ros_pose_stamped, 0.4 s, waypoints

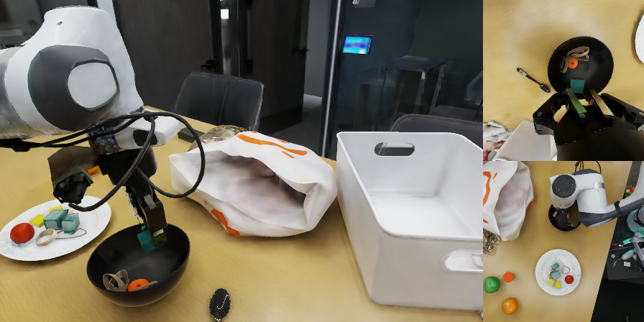R 437 -37 104, 4 -13 -99, 58 81 -8, 30. Camera 109 -335 447, 82 34 -45, 37 -93 -3
pose: {position: {x: 0.4368, y: -0.0367, z: 0.1036}, orientation: {x: 0.302, y: 0.951, z: -0.056, w: 0.039}}
gripper: {position: 0.0302}

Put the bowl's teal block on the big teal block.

pose: {position: {x: 0.4585, y: 0.1065, z: 0.1075}, orientation: {x: 0.439, y: 0.898, z: -0.025, w: 0.025}}
gripper: {position: 0.0000}
